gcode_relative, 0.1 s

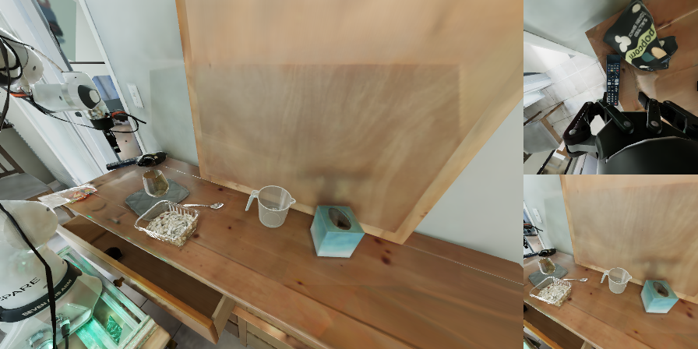R 455 454 114, 5 -1 -100, -36 -93 -1, 71. Camera 77 -567 536, 75 34 -57, 45 -89 5

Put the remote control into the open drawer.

G91 G1 X0.5 Y0.5 Z0.2 A0.2 B-0.2 C0.1 S69.8
